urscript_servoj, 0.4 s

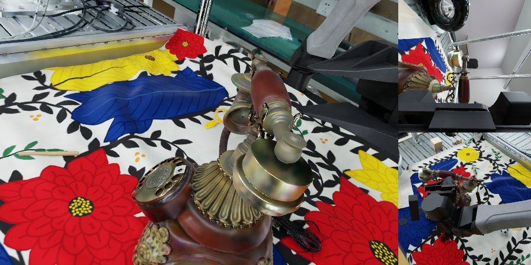R joints 40 117 86 11 65 -65, 475 179 254, 89 -43 -14, 6 -19 98, 45. Camera 765 254 369, -65 -46 -60, -69 69 22
servoj([0.7032, 2.0365, 1.5072, 0.1927, 1.1312, -1.1260])
rq_move(101)

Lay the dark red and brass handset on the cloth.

servoj([0.6426, 2.0890, 1.5619, 0.2438, 1.0508, -1.1844])
rq_move(98)
